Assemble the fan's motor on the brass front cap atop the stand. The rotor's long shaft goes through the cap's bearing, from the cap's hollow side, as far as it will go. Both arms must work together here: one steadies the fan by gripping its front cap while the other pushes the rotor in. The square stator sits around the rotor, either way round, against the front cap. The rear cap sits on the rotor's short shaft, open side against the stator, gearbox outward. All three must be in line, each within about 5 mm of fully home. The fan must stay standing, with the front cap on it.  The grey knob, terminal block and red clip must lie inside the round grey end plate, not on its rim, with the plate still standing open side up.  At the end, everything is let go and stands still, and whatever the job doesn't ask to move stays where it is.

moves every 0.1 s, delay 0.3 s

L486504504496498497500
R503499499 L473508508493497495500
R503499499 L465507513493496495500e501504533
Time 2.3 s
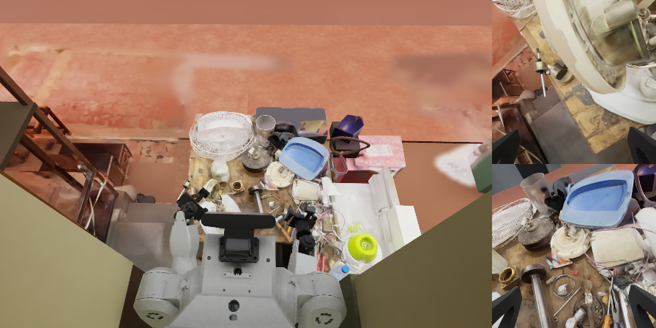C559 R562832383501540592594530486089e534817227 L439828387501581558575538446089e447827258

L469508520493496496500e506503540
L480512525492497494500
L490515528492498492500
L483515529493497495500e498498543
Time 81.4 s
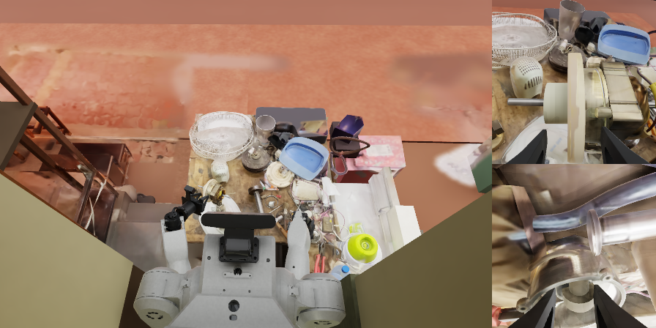C559 R585897369536593489528500596031e542827271 L451820394548544576588478457044e450825252

R494491505
R487483510
R479483519e503500511
R471488527e503500517
R472492528
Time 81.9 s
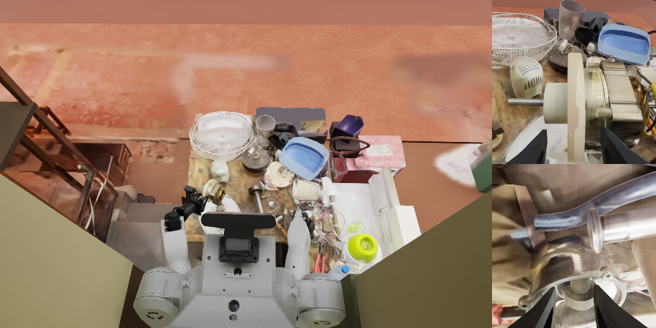C559 R584895370536593488529501596031e542827273 L451820394548544576588478457044e450825252

R486495518
R486499517501501501500
R479500522e502498519
R472502525e502497524
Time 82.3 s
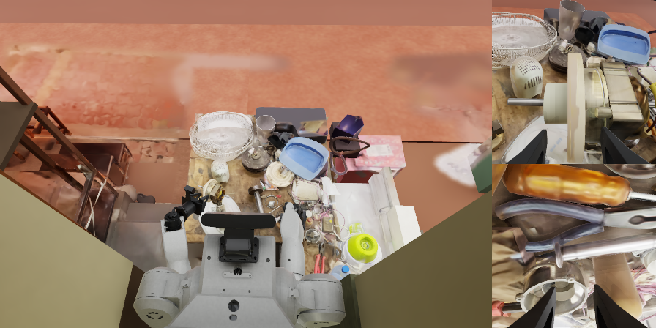C559 R574889381536593491528498596031e542827279 L451820394548544576588478457044e450825252

R480498521
R486497523501500500500
R484500526501501501500
R477503529e499494529
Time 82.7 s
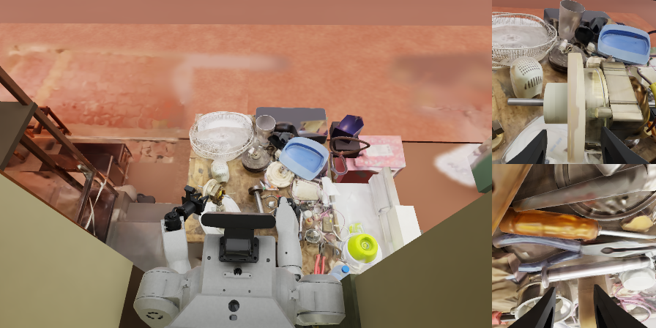C559 R565890389535593492528498596031e541826287 L451820394548544576588478457044e450825252

R481499523e503496522
R484496525502500500500
R488499527
R485501529500501500500
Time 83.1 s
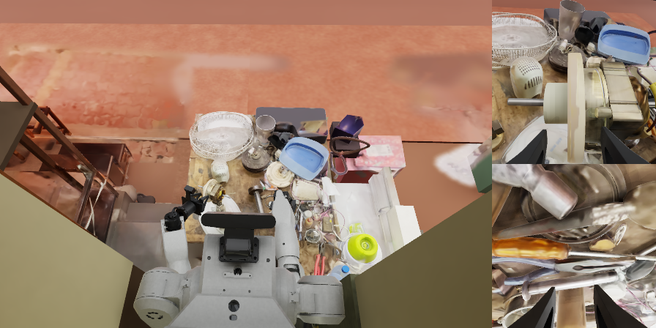C559 R557891399533594492528498596031e540824296 L451820394548544576588478457044e450825252

R484499523e502492525
R486496522e505493522
R492498519501500500500
R499500516
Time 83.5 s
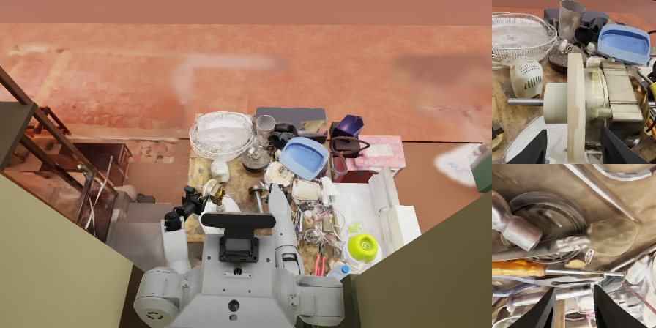C559 R553891408533594492530497595031e540821305 L451820394548544576588478457044e450825252

R498499514
R495499511e506495513
R495499510500500501500e508496511
R498499508
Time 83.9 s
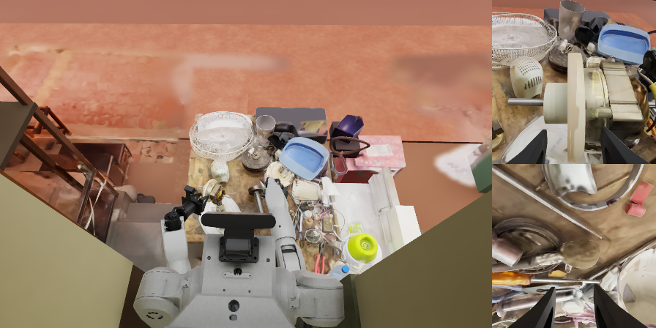C559 R551890415533594493530496595031e540818312 L451820394548544576588478457044e450825252

R502500506
R501500507
R498500507
R498500505e508498506
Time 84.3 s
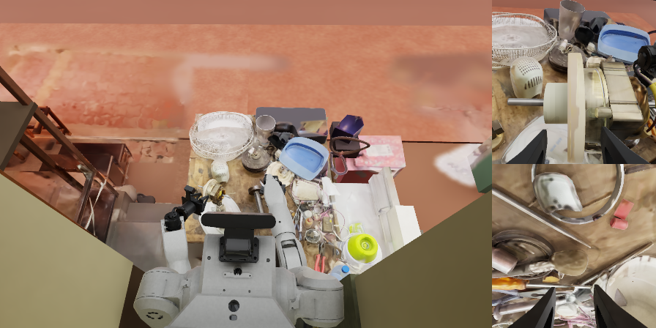C559 R549889419532595493530497595031e541817316 L451820394548544576588478457044e450825252

R498500502e509500503
R503500500
R506501499
R504502498
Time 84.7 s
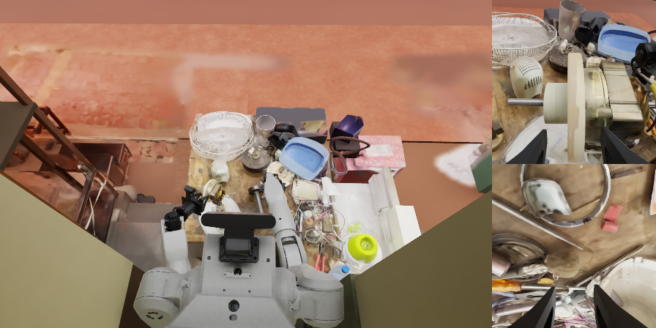C559 R546889421531595494529496596031e542816319 L451820394548544576588478457044e450825252

R502502498
R501501498
hold
hold
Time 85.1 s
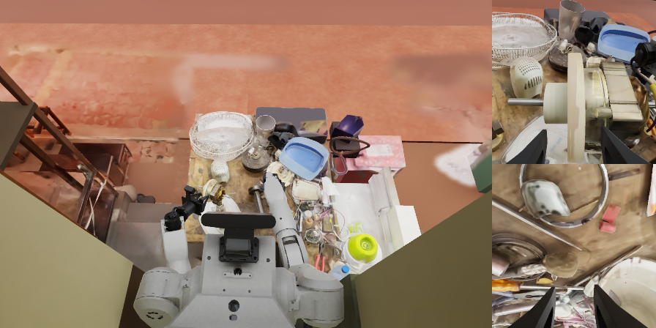C559 R548889421532595494530496595031e543816319 L451820394548544576588478457044e450825252

hold
R501500503501501501500e499499501
R502499509502503505500e495497504
R503499516503505511500e490494509
R501501520504506516500e486492512
R494500523506506518500e483489514
R488502521506506519500e482489514
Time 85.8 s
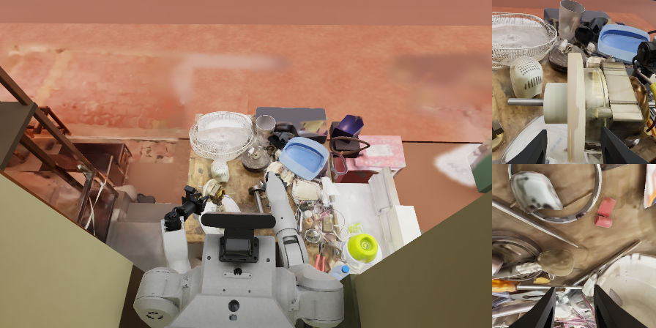C559 R552890423526596494535496594031e542815321 L451820394548544576588478457044e450825252

R485504517506505518500e482490512
R485505512505504515500e485491509
R486502508503502510500e490494506
R488501504501500505500e495497503
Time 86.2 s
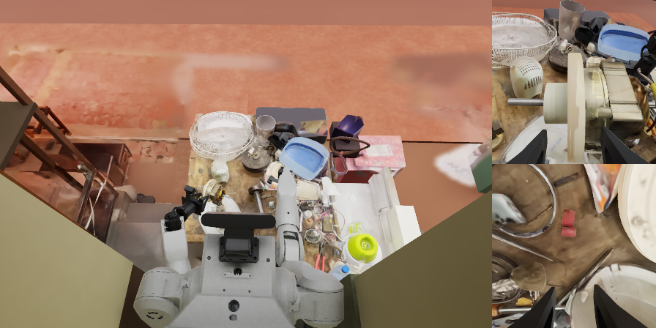C559 R553891431502600502545497589031e538811325 L451820394548544576588478457044e450825252

R492499502
R495499501
R496499501
R495500501
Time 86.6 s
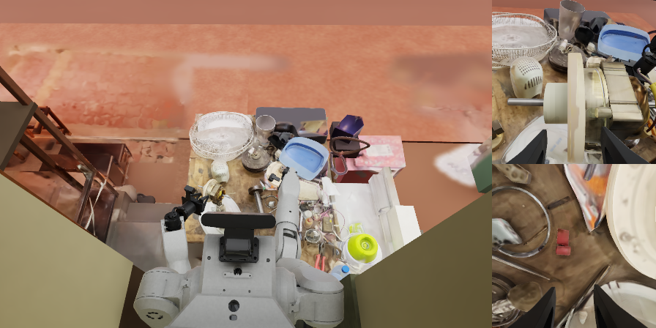C559 R551892433494600504548499588031e535810327 L451820394548544576588478457044e450825252

R496500500
R497499500
hold
hold
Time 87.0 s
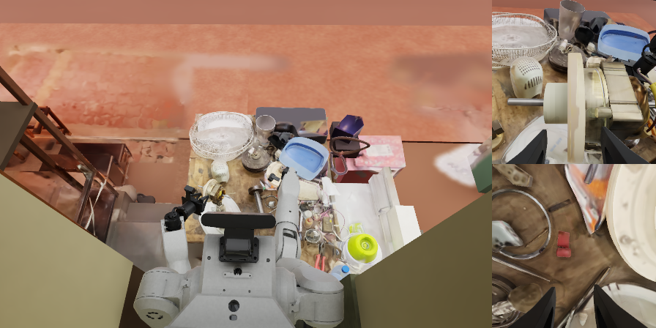C559 R550892433494600505547499588031e535810327 L451820394548544576588478457044e450825252

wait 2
R498509499501502503492
R496517497502504505492
R495519495502504505500
R495517494501503503500e511507493
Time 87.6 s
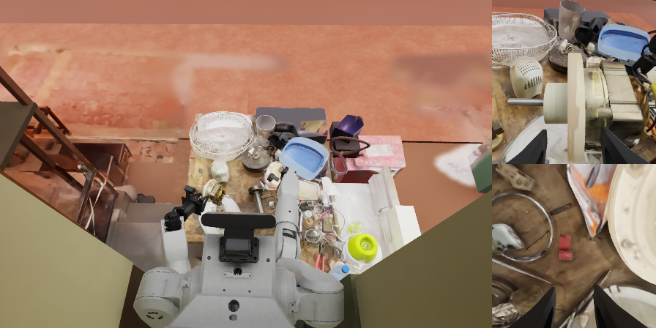C559 R549892434492600506547498588027e535810327 L451820394548544576588478457044e450825252

R495515494501502503500e514507493
R503512494
R511511496
R508509498
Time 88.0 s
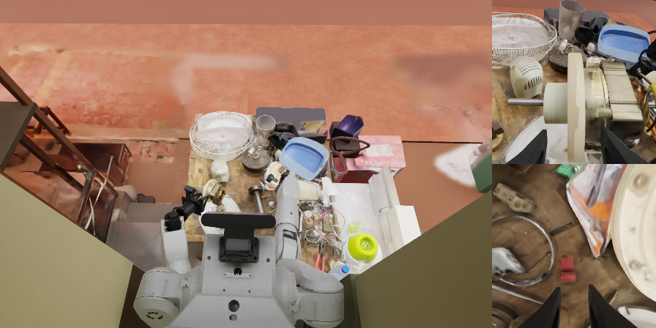C559 R543897434484598510550499587023e536811326 L451820394548544576588478457044e450825252

R503509499e513502500
R502508499e515502500
R509507499
R511504499
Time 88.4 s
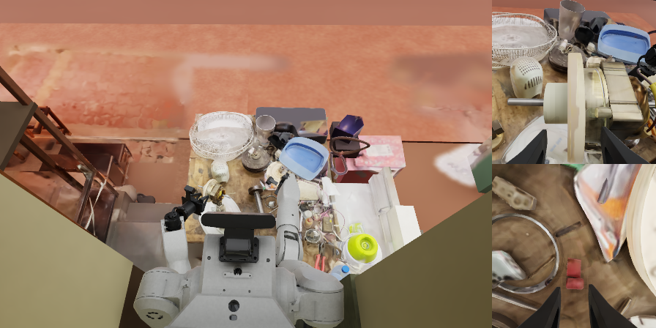C559 R544901432485598510551499586023e538812325 L451820394548544576588478457044e450825252

R507502499
R504500500
R503500500
R503500500
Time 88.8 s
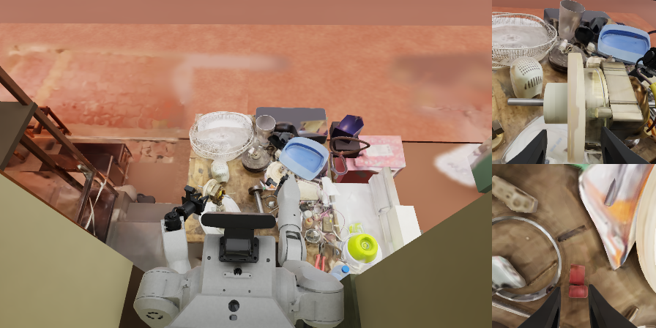C559 R545903432485598510551499586023e541812325 L451820394548544576588478457044e450825252

R503500500
R502500500
R502500501
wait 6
R502501499
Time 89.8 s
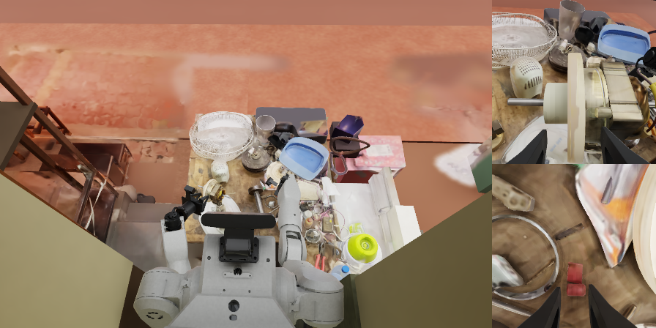C559 R546903432486598510551499586023e541812326 L451820394548544576588478457044e450825252

R505503499
R505503499
R503505500
R500507501e510500502
R498505501e511500502
R503504500
R504504500
